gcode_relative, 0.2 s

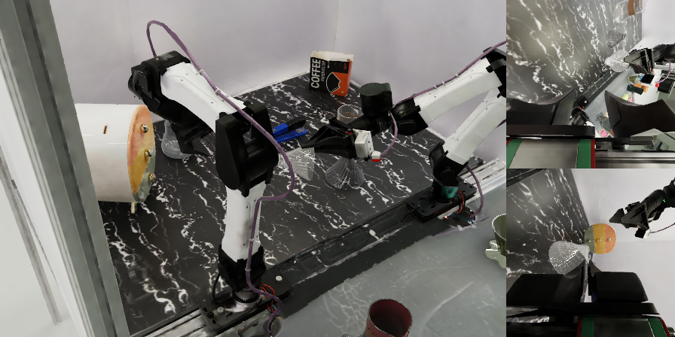R 174 19 196, 9 98 -20, 27 17 95, 5. L 239 233 258, 18 -68 -71, -39 -71 58, 60. Camera -616 690 938, 66 -43 -62, -54 -84 0

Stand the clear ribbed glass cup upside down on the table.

T1 G91 G1 X0.8 Y0.9 Z6.2 A3.5 B-3.5 C1.0 S0.0
T2 G91 G1 X-2.9 Y-21.4 Z5.0 A-3.8 B4.6 C-0.6 S60.1
